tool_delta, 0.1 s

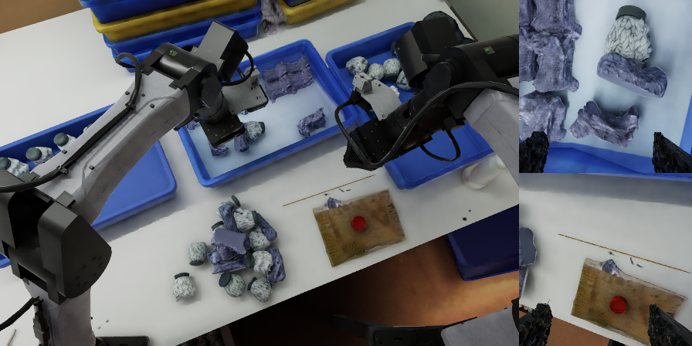R 178 525 227, -32 95 0, 83 28 49, 64. L -75 592 329, 8 96 27, 47 20 -86, 67. Camera 702, 0 94 35, 100 0 0

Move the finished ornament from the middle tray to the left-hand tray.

R500500500500500500499 L520515500494500494499
